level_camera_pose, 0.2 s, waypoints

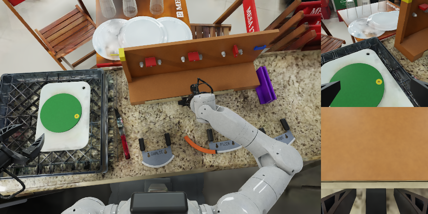R 161 942 337, -7 88 47, 99 0 14, 43. L -411 654 119, 31 57 76, 92 1 -38, 90. Camera 974, 1 95 30, 100 -1 0
R540736334493588547599500514043 L397664280531557576592501462090

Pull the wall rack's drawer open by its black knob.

R540736334493588547599500514000
